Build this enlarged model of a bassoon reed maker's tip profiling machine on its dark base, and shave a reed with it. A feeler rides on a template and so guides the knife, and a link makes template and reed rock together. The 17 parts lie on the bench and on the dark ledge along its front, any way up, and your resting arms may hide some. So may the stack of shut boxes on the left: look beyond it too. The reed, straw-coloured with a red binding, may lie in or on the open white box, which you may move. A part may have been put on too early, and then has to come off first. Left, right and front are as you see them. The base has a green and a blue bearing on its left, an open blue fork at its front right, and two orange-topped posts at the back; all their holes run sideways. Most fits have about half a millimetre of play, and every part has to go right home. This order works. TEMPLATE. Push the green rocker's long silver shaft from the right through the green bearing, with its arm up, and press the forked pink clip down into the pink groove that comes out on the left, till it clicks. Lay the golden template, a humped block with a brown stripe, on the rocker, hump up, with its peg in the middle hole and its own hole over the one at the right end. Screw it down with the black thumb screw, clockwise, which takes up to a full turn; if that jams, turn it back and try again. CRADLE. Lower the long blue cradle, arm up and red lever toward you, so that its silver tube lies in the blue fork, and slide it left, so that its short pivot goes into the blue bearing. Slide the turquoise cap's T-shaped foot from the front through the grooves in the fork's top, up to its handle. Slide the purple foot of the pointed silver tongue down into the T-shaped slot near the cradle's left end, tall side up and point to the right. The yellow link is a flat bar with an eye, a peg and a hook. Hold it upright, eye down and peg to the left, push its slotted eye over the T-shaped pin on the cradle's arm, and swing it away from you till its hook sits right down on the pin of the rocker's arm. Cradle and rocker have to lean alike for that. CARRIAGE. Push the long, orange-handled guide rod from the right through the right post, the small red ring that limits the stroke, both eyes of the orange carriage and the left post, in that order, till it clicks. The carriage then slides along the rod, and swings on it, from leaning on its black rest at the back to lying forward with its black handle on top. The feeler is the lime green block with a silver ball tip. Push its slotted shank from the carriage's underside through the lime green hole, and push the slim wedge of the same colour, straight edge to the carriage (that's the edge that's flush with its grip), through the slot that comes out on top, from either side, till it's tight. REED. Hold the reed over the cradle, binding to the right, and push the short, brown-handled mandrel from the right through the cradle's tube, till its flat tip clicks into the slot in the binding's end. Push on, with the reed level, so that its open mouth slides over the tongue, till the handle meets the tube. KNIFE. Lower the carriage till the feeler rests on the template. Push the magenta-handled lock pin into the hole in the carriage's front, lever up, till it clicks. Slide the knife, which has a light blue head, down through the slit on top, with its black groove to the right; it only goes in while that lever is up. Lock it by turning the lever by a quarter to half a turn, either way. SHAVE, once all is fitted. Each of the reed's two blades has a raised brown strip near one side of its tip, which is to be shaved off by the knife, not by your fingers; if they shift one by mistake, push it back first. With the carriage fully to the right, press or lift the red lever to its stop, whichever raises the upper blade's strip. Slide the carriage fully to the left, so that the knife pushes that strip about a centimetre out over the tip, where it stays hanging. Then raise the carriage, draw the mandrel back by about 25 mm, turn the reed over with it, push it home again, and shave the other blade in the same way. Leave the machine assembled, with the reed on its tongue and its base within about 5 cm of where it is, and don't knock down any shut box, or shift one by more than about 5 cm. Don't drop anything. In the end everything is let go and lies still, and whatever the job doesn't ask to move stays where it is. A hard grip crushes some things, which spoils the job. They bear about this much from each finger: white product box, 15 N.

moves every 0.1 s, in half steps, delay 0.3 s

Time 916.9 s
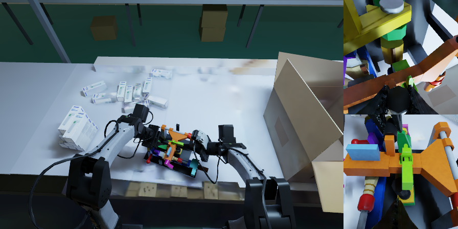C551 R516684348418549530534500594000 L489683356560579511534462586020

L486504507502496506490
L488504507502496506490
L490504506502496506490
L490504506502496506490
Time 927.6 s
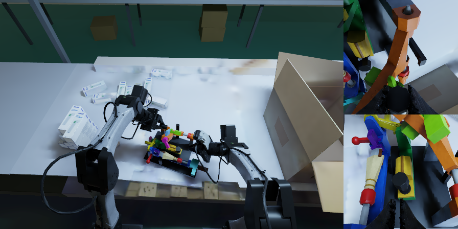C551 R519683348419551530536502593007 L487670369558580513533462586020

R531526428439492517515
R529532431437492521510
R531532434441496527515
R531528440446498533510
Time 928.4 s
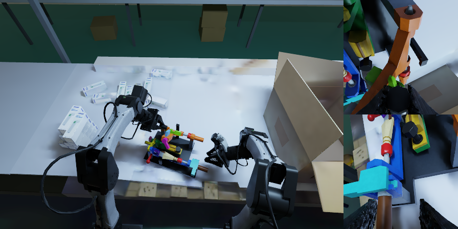C551 R538688336417555510537541583045 L487670368558581513533463587020

R503500472476504533500
R503498474477506531500
R499496476477506529500
R497492478479506527500
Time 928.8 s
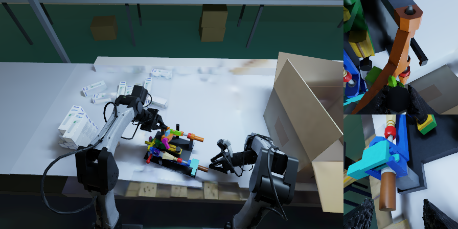C551 R542693332412548504533554577050 L487670368558581513533463587020

R491494478477506527500
R489496477475508527500
R487498477473510529500
R487494479475510527500
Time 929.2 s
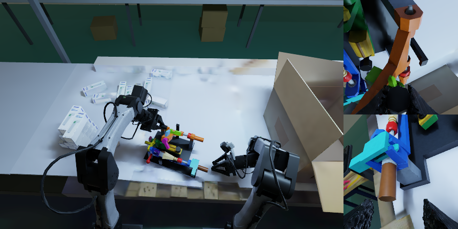C551 R544695330409542504530559575050 L487670368558581513533463587020

R489490485479508523500
R489484489481506521500
R490484490483506519500
R490484490481506519500
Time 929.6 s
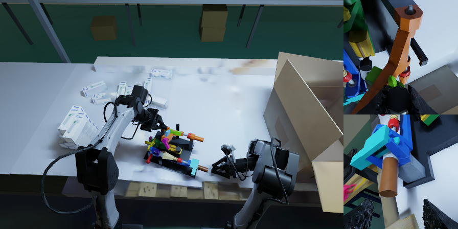C551 R544697328407538504529563572050 L487670368558581513533463587020

R490484490481506519500
R492486490483506515500
R494486490487504511500
R494486492490502506500
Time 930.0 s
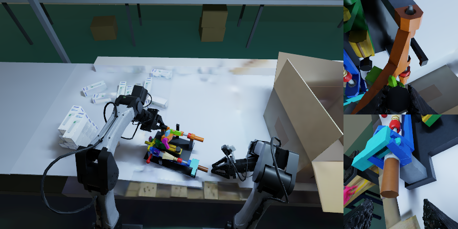C551 R543697328406535504527565571050 L487670368558581513533463587020

R496492494492500504500
R498496496
hold
hold
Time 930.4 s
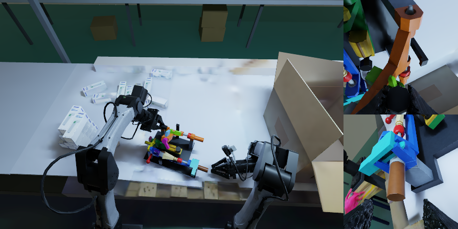C551 R543696327405530504525570567050 L487670368558581513533463587020

hold
hold
R486508501
R474512501
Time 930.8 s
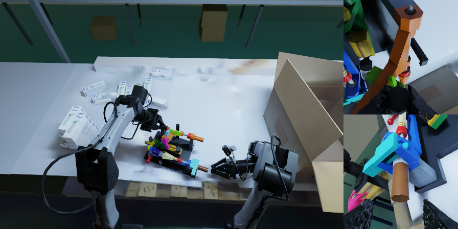C551 R542695326404529504525572565050 L487670368558581513533463587020

R476514501
R474514507506500496500
R479512511508502496500
R479510513510502496500
R479506513510502496500
R487502515512502495500
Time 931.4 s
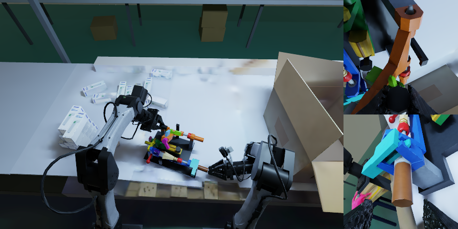C551 R539697325404528502523574563050 L487670368558581513533463587020

R487500515512502493500
R487500515512502493500
R483500511512502493500
R487496513514502495500
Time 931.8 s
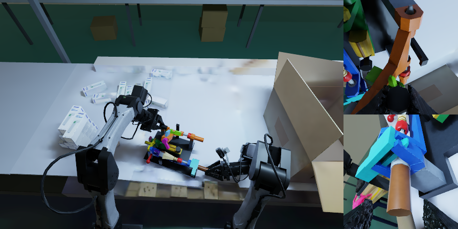C551 R536699325404528502523575562050 L487670368558581513533463587020

R493494514514502495500
R497492516516502495500
R499492514514502495500
R499492512514500495500
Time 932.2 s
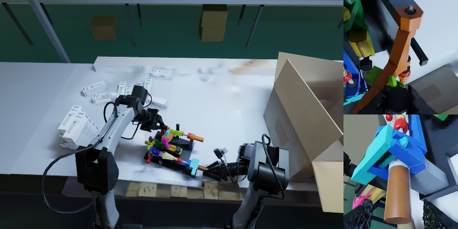C551 R534700325404528502524575561050 L487670368558581513533463587020

R499492512514500495500
R498492510512500495500
R498496506508500498500
hold
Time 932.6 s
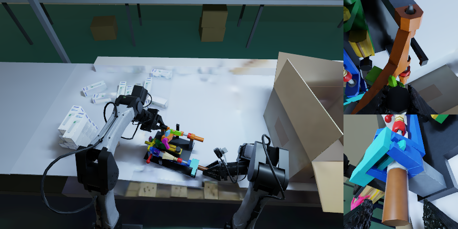C551 R534699326404529503524574563050 L487670368558581513533463587020

hold
hold
R500500498498500500460
R500500498498500500460
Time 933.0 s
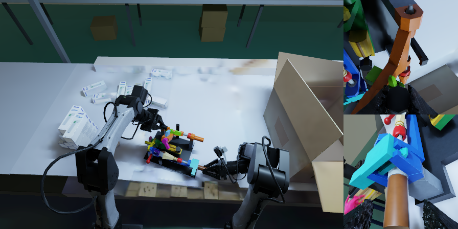C551 R534699327405530505526570566050 L487670368558580513533463587020

R500500500498500500469
R500500500500500500480
R500500500500500500480
R500500500500500500480
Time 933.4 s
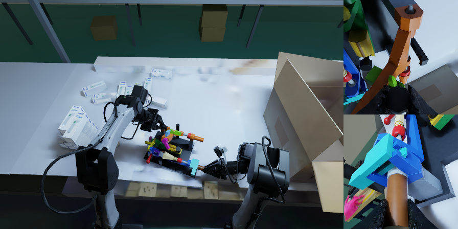C551 R534699327405530505526571566021 L487670368558580513533463587020

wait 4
R506500498
R510502494
R516502491
R517502489498498498490
R515502489
R513502489494498500490
R511502489494498500490
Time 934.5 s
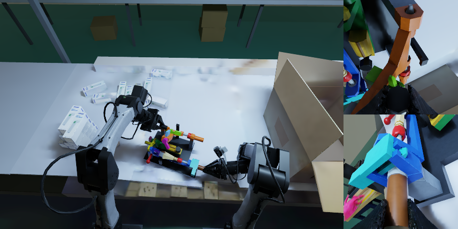C551 R534699327405530505526570567021 L487670368558580512533463587020

R511502489494498500490
R512504491492498500490
R510504490492498500490
R510504492492498500490
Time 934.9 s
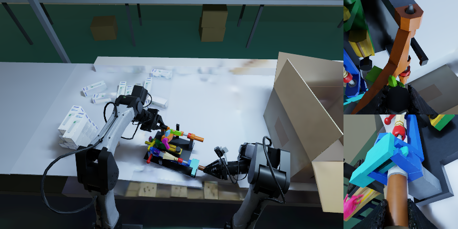C551 R534699327405530505526569568021 L487670368558580512533463587020

R504504496
R500502496
R500502496
R500504498
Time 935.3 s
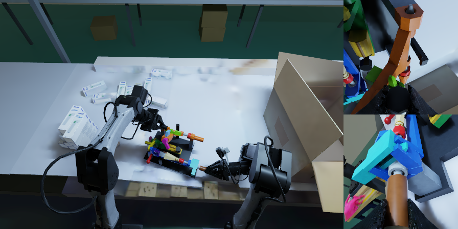C551 R536699326405530505526571566021 L487670368558580512533463587020

R500504498
R500502498
R498502498
R498502498
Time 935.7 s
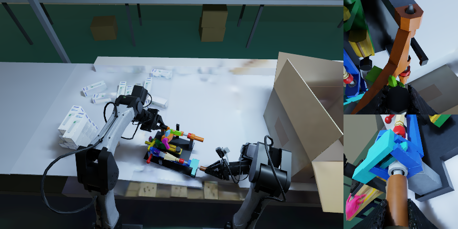C551 R536698326405530505525571565021 L487670368558580512533463587020

R500502498
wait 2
R506502496
R510502496
R514502493
R518502491
R518502491
R518502491
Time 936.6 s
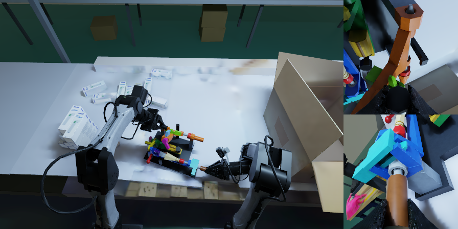C551 R536699326405530504525571565021 L487670368558580512533463587020

R512502493
R508502496
R504502498
R504502498
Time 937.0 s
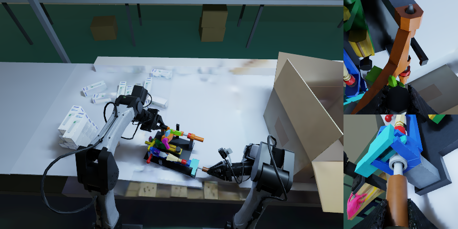C551 R539699325405529505525572565021 L487670368558580512533463587020

R504502498
R504502496
R502502498
hold
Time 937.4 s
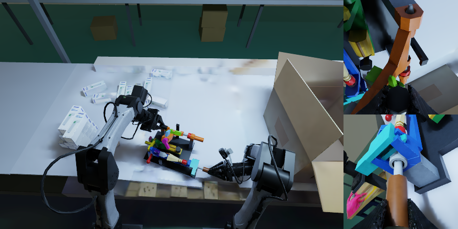C551 R539699325405530504525571565021 L487670368558580512533463587020

hold
hold
R500502498508500496490
R502502498516500493490
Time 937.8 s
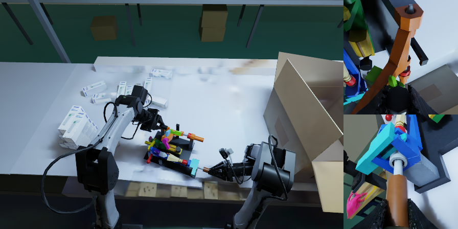C551 R539699325405529504525571565021 L487670368558580512533463587020

R502502500527500489490
R502502500539500484490
R502502500547500480490
R500502502549500480490
R500502502549500480490
R498502502549498482490
R498502504551498481490
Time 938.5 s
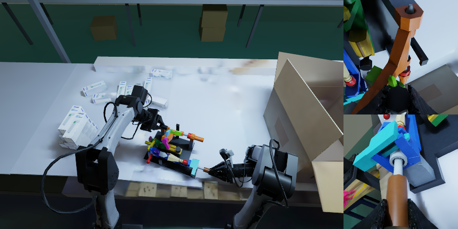C551 R540699325406534509529560574021 L487670368558580512533463587020

R498502504549498482490
R498502504551500481490
R498502504551500481490
R498502504551500481490
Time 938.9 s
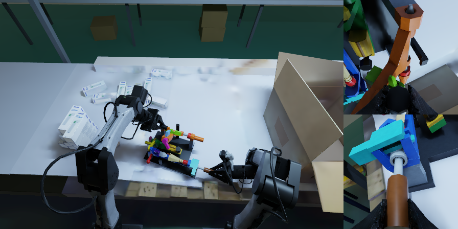C551 R540699325409539516533542585021 L487670368558580512533463587020

R498502506549498482490
R498502506549498482490
R500502506549498482490
R500502506551500481490
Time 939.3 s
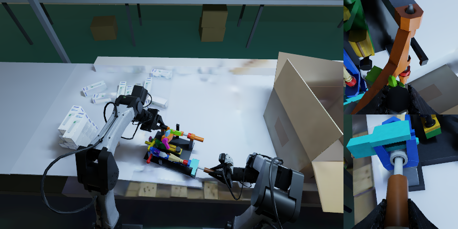C551 R541698325413542525536520591021 L487670368558580512533463587020

R500500506551500481490
R498500506551498481490
R498500506551498481490
R498500506551498481490
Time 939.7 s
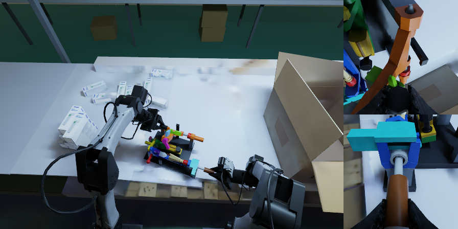C551 R541698325416543534537498593021 L487670368558580512533463587020

R500500506551498481490
R500498506551498481490
R498498506549498482490
R498498506551498481490
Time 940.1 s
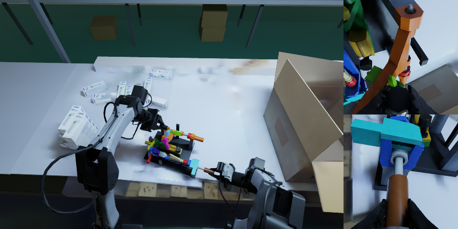C551 R541698326420542543536476590021 L487670368558580512533463587020

R498498506551498481490
R500496506551500481490
R500496506549500482490
R500496506545500482490
